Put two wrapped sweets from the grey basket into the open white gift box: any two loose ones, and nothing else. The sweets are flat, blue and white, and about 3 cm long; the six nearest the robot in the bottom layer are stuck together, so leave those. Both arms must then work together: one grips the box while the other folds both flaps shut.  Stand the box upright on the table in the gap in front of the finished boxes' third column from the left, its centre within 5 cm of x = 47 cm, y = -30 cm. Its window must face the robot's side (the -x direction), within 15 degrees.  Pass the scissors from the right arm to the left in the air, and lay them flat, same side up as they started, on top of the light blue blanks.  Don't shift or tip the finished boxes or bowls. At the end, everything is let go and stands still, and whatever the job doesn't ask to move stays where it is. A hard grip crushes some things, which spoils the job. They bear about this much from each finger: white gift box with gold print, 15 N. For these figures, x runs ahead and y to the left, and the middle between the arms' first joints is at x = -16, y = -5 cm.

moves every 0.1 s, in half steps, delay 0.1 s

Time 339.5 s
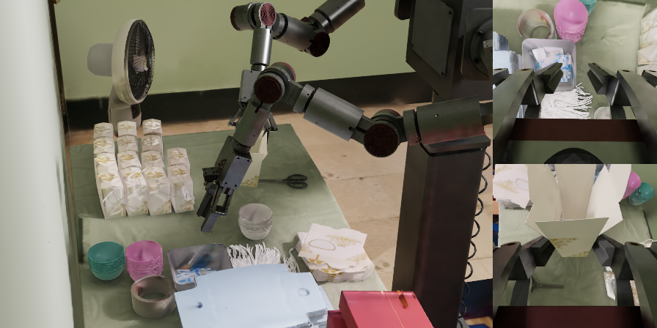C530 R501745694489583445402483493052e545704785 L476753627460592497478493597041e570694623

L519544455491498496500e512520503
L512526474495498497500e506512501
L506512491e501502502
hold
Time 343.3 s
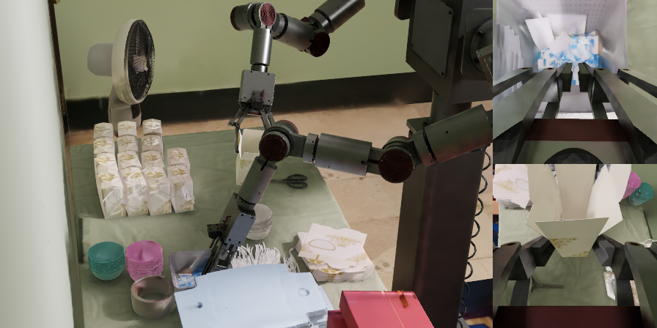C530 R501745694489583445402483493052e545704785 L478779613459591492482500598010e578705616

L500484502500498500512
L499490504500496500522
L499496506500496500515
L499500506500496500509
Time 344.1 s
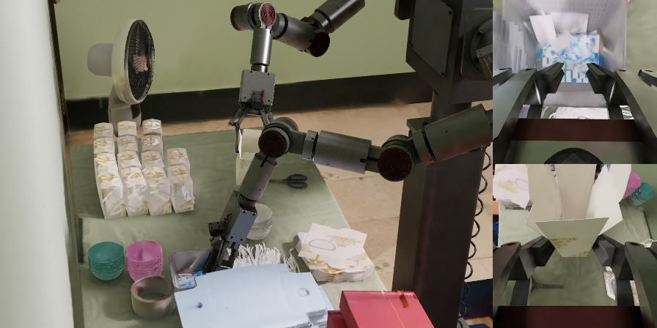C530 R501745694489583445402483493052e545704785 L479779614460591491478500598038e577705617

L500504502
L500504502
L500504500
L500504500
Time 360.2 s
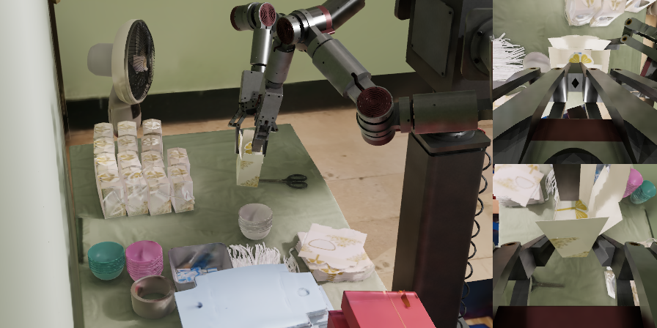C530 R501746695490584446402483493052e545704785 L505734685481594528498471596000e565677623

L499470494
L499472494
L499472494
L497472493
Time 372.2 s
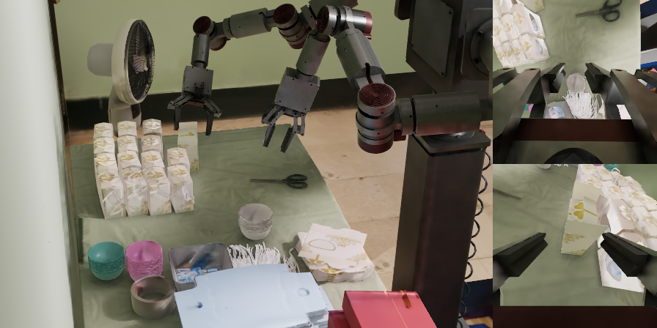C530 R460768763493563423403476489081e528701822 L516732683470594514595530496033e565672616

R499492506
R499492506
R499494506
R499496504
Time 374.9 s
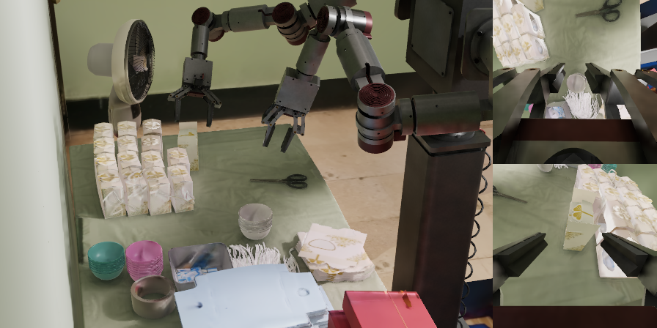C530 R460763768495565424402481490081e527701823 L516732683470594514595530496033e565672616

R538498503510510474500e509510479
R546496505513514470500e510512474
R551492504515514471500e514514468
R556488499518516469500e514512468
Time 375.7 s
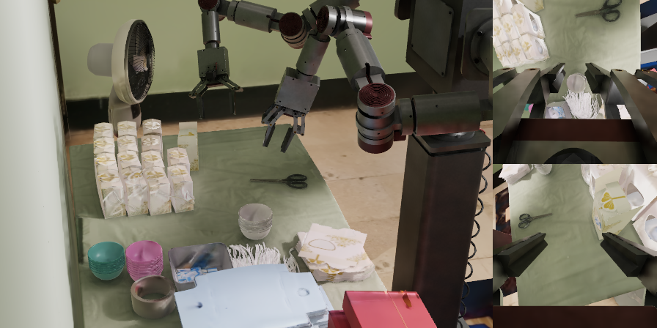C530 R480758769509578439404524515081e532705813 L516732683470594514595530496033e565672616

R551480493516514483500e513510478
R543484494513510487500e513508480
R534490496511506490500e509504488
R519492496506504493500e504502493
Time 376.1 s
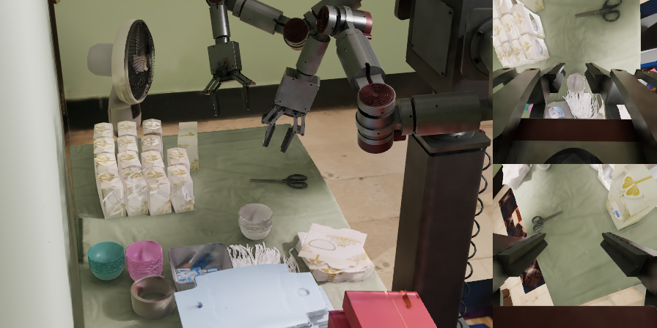C530 R490755768514583446410534528081e534706809 L516732683470594514595530496033e565672616

R507496497e503502497
hold
hold
hold
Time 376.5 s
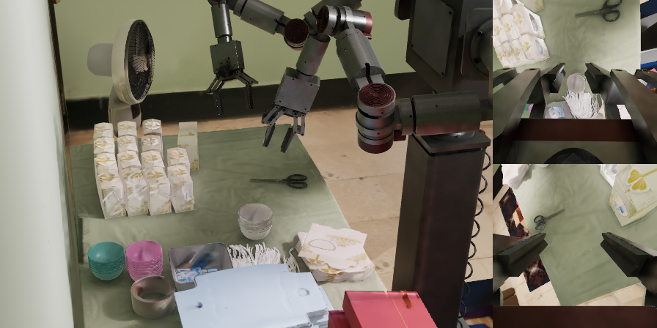C530 R491754768515584447411535529081e535707808 L516732683470594514595530496033e565672616

hold
R502502499e502502499
R503502497502502499500e505504497
R506504491505506497500e503504495
R508506485505506495500e506504491
R513510480508508494500e507502489
R516510477510510492500e507504487
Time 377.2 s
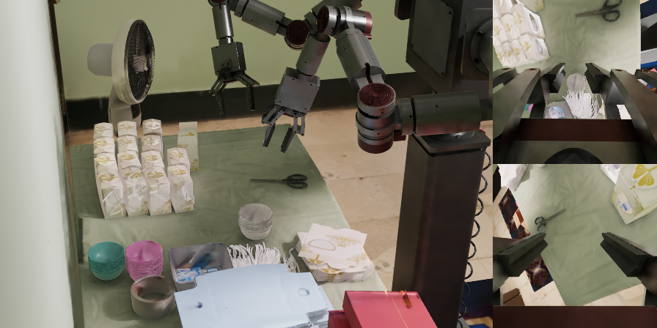C530 R493755765516585450414537535081e535707807 L516732683470594514595530496033e565672616

R517512473512510491500e508502483
R519514470512512491500e508502481
R522514466514516491500e513504480
R527516463515516489500e513506480
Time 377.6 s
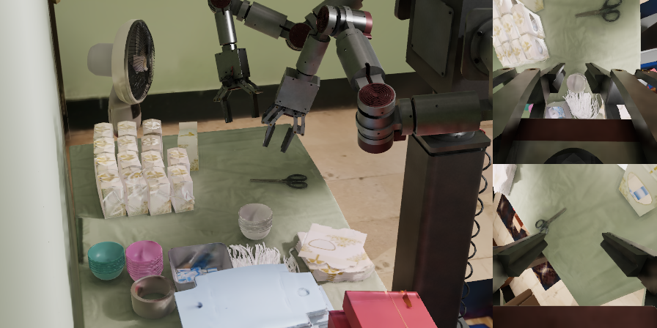C530 R497758760518588456421540547081e537708804 L516732683470594514595530496033e565672616

R527518463516516492500e513504480
R530520462518518492500e515506479
R531520462518520492500e516504477
R534520461518522494500e518504477
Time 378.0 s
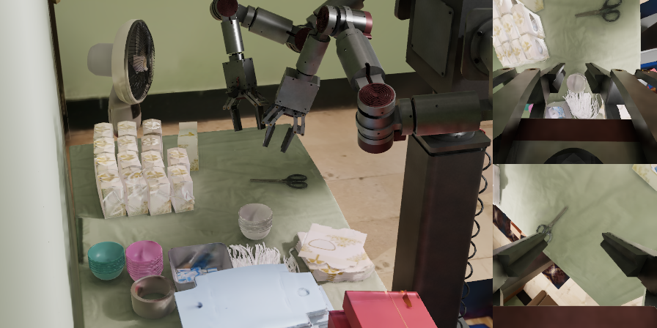C530 R502762753519591464431539561081e540709800 L516732683470594514595530496033e565672616

R536520461518522494500e518506477
R538520462518522494500e516504477
R538520462519524496500e518504477
R537522464519524498500e520504478
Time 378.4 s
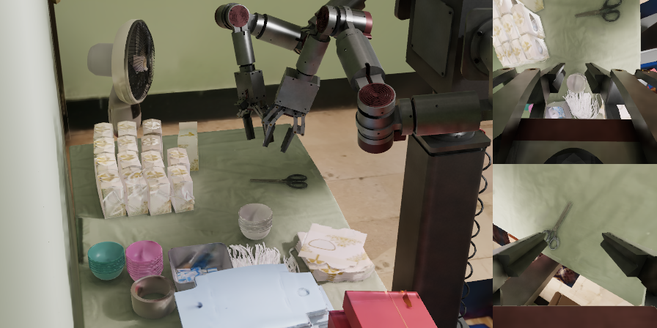C530 R510766745518595475449531580081e544710795 L516732683470594514595530496033e565672616

R537522466516524500500e519504480
R538520468516526502500e519506482
R538520470516524502500e517504481
R535520471516522504500e517502481
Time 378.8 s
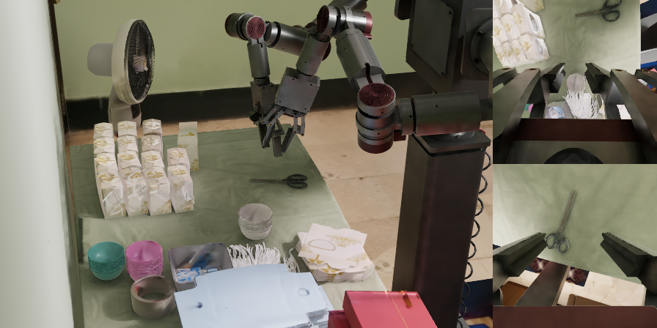C530 R518771738514598484467520592081e547711791 L516732683470594514595530496033e565672616

R535520473513524505500e516504483
R534518477511522505500e518504486
R531518481511522505500e516502485
R529518480511522507500e515502487
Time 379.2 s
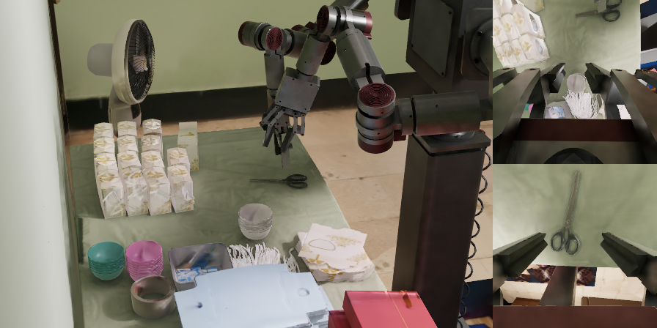C530 R525775733509599492485509598081e551711788 L516732683470594514595530496033e565672616

R527516482509518506500e513502489
R524514485507516506500e512502491
R521512489505516505500e512504493
R519512490505514505500e510504494
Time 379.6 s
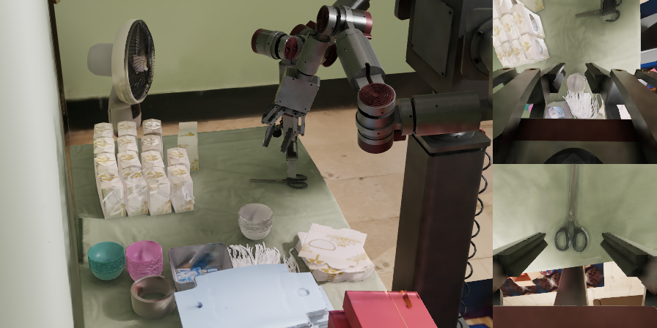C530 R530778730504600497500503600081e553712785 L516732683470594514595530496033e565672616

R516510492503510505500e508502494
R512506493503508505500e507502496
R509506496501506502500e505500497
R505504497e502500499
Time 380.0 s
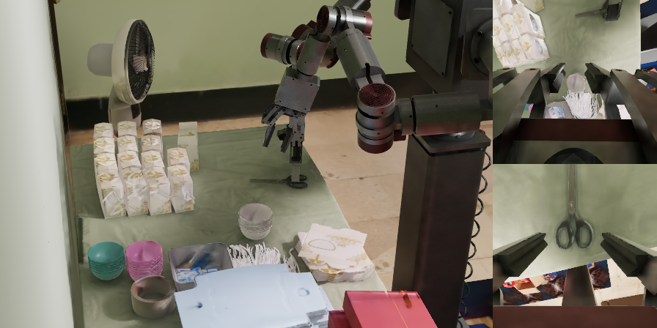C530 R533780728501600500509500600081e555712784 L516732683470594514595530496033e565672616

Re500500498
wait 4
R502504500
R504508501
R504510501
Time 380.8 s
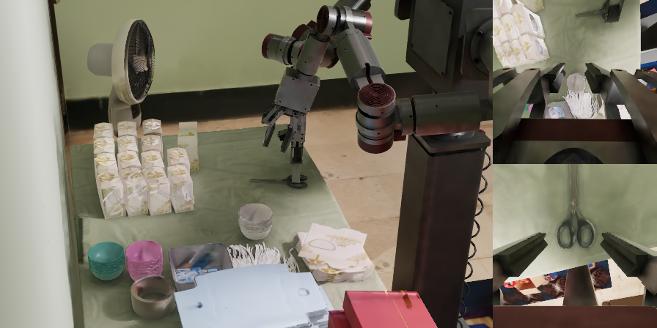C530 R533781728501600499509501600081e555712784 L516732683470594514595530496033e565672616

R502510500502502500500
R501510502
R502510500
R502508500
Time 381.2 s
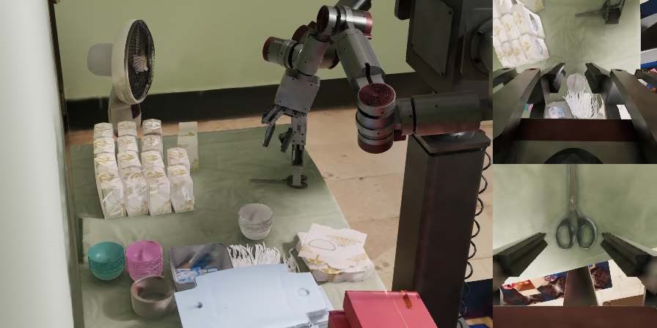C530 R534783728500600500510500600081e556713784 L516732683470594514595530496033e565672616

R501506502
R502506500
R502506500
R500506500e492502508
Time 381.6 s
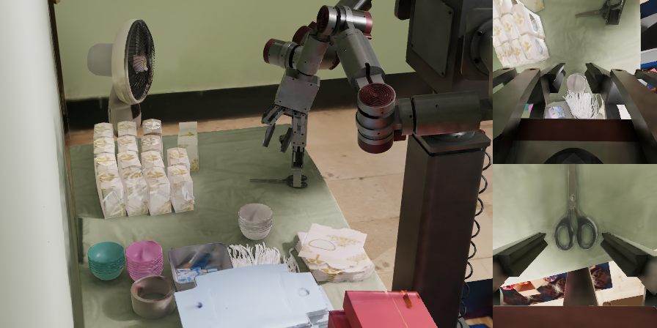C530 R534784728500600500510500600081e556713785 L516732683470594514595530496033e565672616

R500506500e492502508
R500504500
R500504502
R501506502
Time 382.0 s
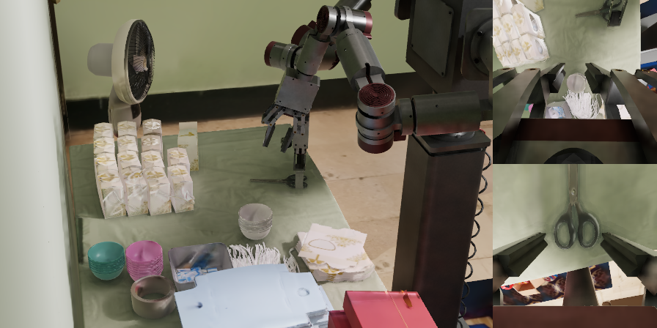C530 R535785727501600500509500600081e556713785 L516732683470594514595530496033e565672616

R500506502
R500504500
R500504500
R500506502
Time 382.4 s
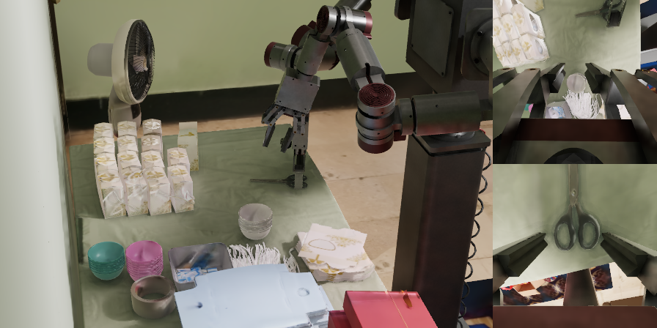C530 R535786727501600499509500600081e556714785 L516732683470594514595530496033e565672616

R500506500
R500504500
R500504500
hold
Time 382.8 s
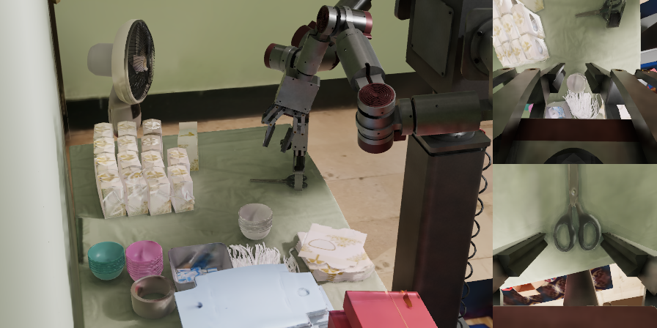C530 R535787727501600499509501600081e556714785 L516732683470594514595530496033e565672616

hold
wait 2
R501500502500500500491
R500500500500500500491
R500500500500500500482
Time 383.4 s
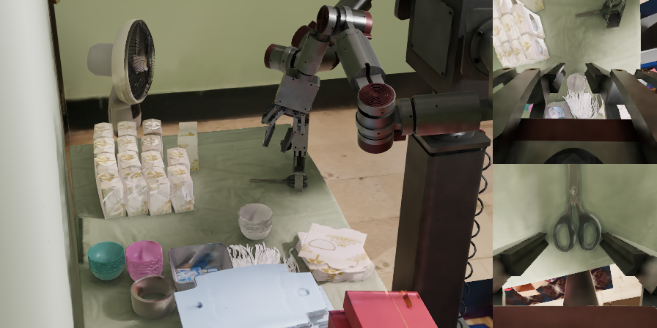C530 R535787727501600499510500600078e556714785 L516732683470594514595530496033e565672616

R500500500500500500482
R500498500498500500485
R499504504500500500490
R500502502500500500491
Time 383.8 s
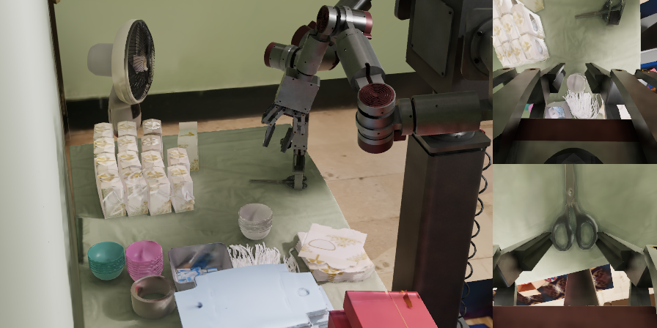C530 R535786727501600499510501599069e556714785 L516732683470594514595530496033e565672616

R500502500500500500491
R502496500
R502492500
R500484500
R500478500
R500474500500500500494
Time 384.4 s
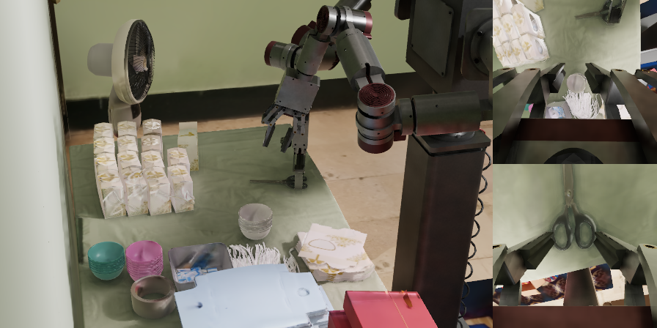C530 R535785728500600499510501600064e556714786 L516732683470594514595530496033e565672616

R500474500
R498480500
R498486500
R500492500
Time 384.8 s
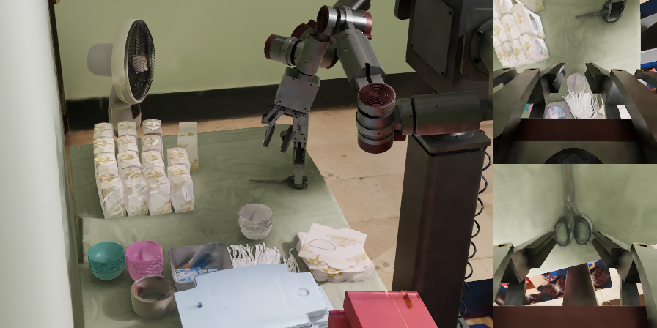C530 R535780728500600500509500600059e555713785 L516732683470594514595530496033e565672616

hold
hold
hold
R500502500500498500511
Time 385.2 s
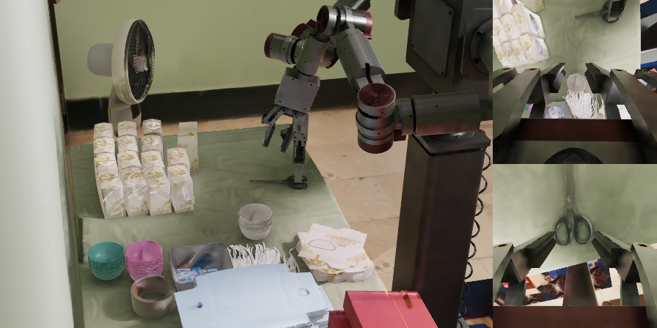C530 R534780728500600500509500600059e554712785 L516732683470594514595530496033e565672616

R500506500500498500511
R498510500500498500519
R498512501500498500513
R498510501500498500508
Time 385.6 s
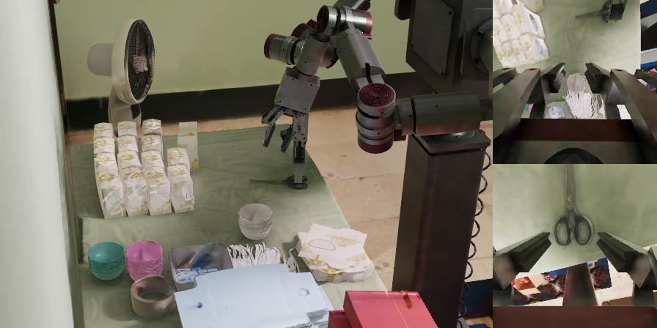C530 R534780728500600499509501600075e554712785 L516732683470594514595530496033e565672616

R500508502
R500508500
R500510500
R500508500
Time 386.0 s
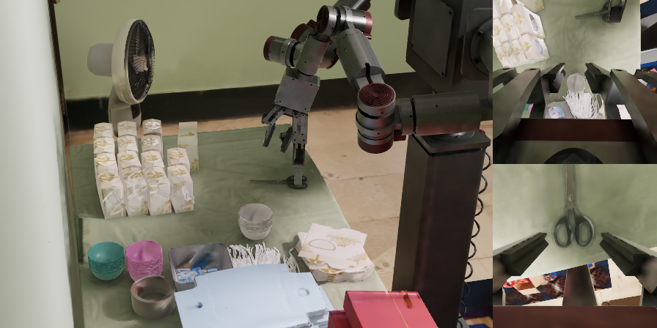C530 R534782728500600499508501600079e555713785 L516732683470594514595530496033e565672616

R500506502
R500506502
R500506500
R500506500
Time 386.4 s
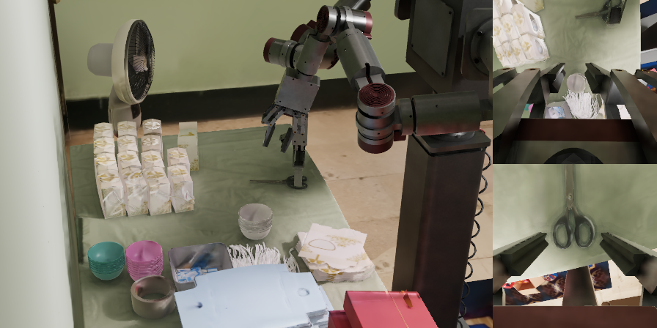C530 R534783728501600499508501600079e555713785 L516732683470594514595530496033e565672616

R500506500
R500506500
R500506500
R500506502
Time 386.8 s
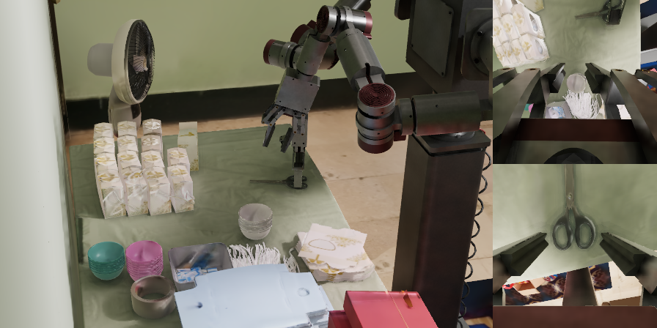C530 R534784728501600499508501600079e555713785 L516732683470594514595530496033e565672616

R500504502
R500504500
R500506500
R500506500
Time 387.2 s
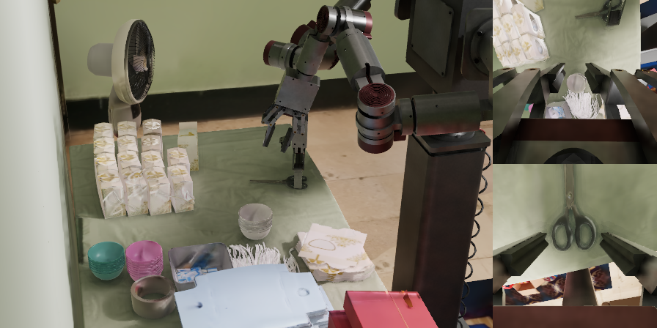C530 R534785728501600499508501600079e555714786 L516732683470594514595530496033e565672616

R500506500
R500504500
hold
hold
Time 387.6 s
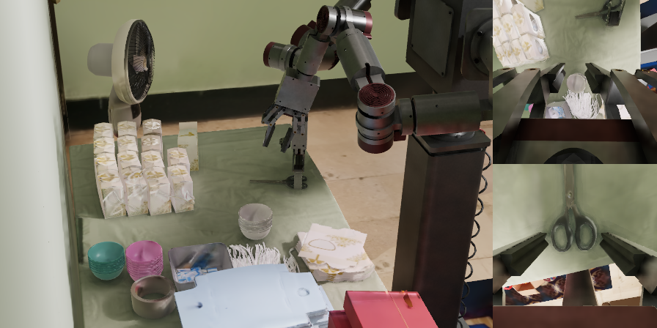C530 R534786728501600499508501600079e555714786 L516732683470594514595530496033e565672616

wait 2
R500502500
R500504500
R500502500500500500478
R500500500500500500478
R500500500500500500485
R500500500500500500489
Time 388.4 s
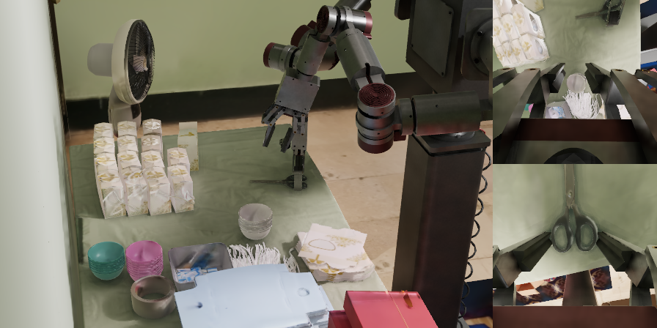C530 R534786728501600499508501600070e555714786 L516732683470594514595530496033e565672616

R500500500500500500489
R500500500500500500489
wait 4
R500496500
R500492502
R500484500
R500478500
R498474500
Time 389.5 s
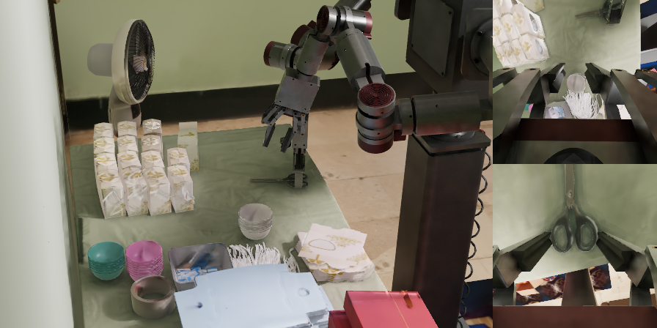C530 R535785728501600499508500600070e555714786 L516732683470594514595530496033e565672616

R499474498
R499480498
R500484500
R500492500
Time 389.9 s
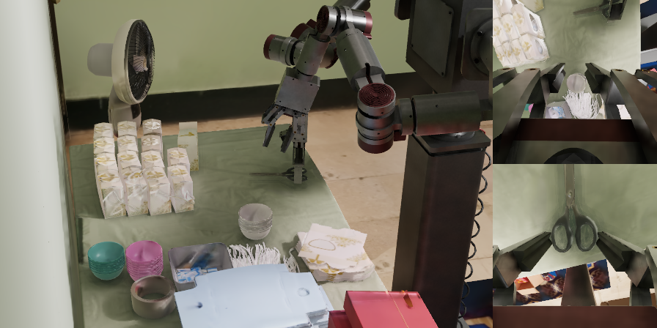C530 R534780728500600500507500600070e554712785 L516732683470594514595530496033e565672616

hold
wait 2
R499498498500498502490e500500500
R497496497500492502490e500500500
R493492494498486501490e500498498
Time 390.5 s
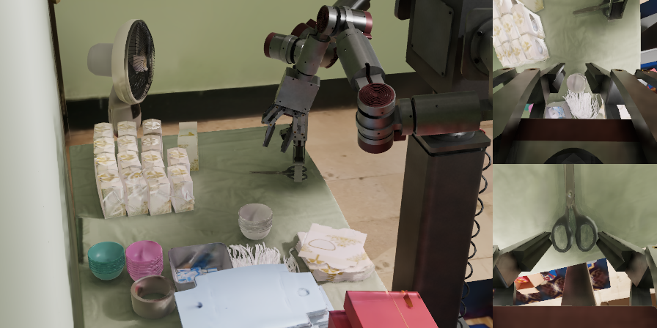C530 R534779728500600499506501600070e554712785 L516732683470594514595530496033e565672616

R490488489497480503490e499498498
R487486487496474507490e499496498
R483482486496468507490e499498498
R481480483496464507490e499496498
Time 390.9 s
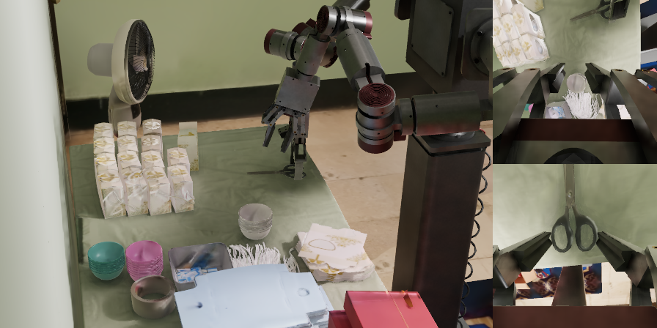C530 R532777726497600497489503599070e554712784 L516732683470594514595530496033e565672616

R478476480496462509490e499496498
R478472480495458511490e499496498
R476470480495454513490e499496498
R476470480497454514490e499496498
